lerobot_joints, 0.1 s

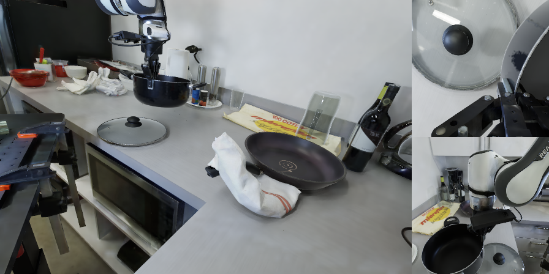R joints 29 20 1 -127 -4 146 69, 475 270 167, -1 -3 -100, 57 82 -3, 4. Camera 309 -514 352, 44 79 -43, 90 -42 13
{"j1.pos": 28.6, "j2.pos": 20.3, "j3.pos": 1.1, "j4.pos": -127.3, "j5.pos": -4.5, "j6.pos": 146.3, "j7.pos": 68.9, "grip.pos": 4}

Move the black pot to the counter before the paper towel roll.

{"j1.pos": 27.1, "j2.pos": 22.0, "j3.pos": 4.4, "j4.pos": -124.0, "j5.pos": -4.9, "j6.pos": 145.9, "j7.pos": 56.7, "grip.pos": 0}
